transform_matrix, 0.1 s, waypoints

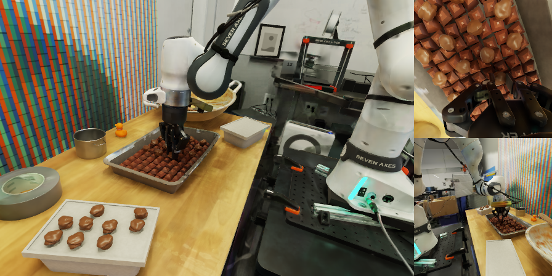R 530 118 41, 0 1 -100, -92 40 0, 23. Camera 194 665 417, 34 -83 -44, -90 -42 11
matrix: -0.398 -0.917 0.002 0.530 -0.917 0.398 0.006 0.118 -0.006 0.000 -1.000 0.041; gripper: 0.023

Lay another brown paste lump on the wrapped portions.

matrix: -0.392 -0.920 0.003 0.530 -0.920 0.392 -0.001 0.118 0.000 -0.003 -1.000 0.041; gripper: 0.035
